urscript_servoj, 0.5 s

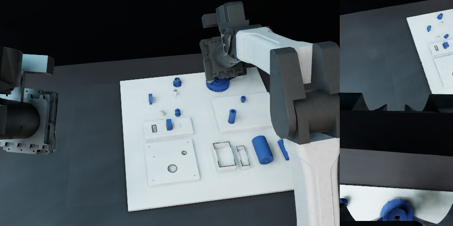R joints 2 131 104 -24 0 0, 556 -226 32, 62 3 -78, 5 -100 -1, 50. L joints -16 73 67 -46 0 0, 297 169 178, 59 -16 -79, -26 -97 0, 30. Camera -112 -3 708, 64 -9 -76, -15 -99 -2
servoj([0.0429, 2.2949, 1.8101, -0.4151, -0.0061, -0.0018]) # right
rq_move(81) # right
servoj([-0.2714, 1.2757, 1.1695, -0.8032, -0.0001, -0.0025]) # left
rq_move(152) # left

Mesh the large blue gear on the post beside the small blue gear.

servoj([0.0400, 2.2939, 1.7971, -0.3794, -0.0209, -0.0047]) # right
rq_move(82) # right
rq_move(153) # left
